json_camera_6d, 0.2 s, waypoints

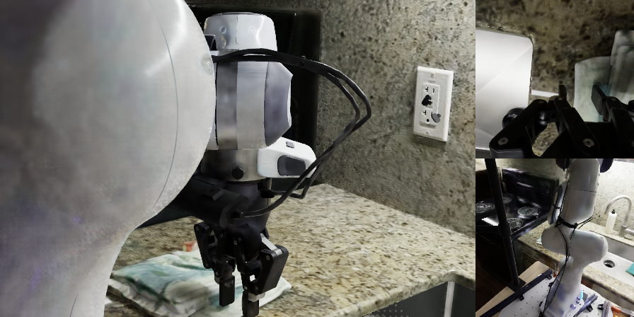R 1 177 788, -1 96 27, -70 -20 69, 38. Camera 409, 0 -96 -28
{"arm": {"position": [0.001, 0.177, 0.788], "rotation": [-0.718, 0.185, -0.671, -0.696, -0.200, 0.689], "gripper": 0.038}}

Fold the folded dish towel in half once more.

{"arm": {"position": [0.001, 0.177, 0.790], "rotation": [-0.717, 0.186, -0.671, -0.697, -0.202, 0.688], "gripper": 0.000}}
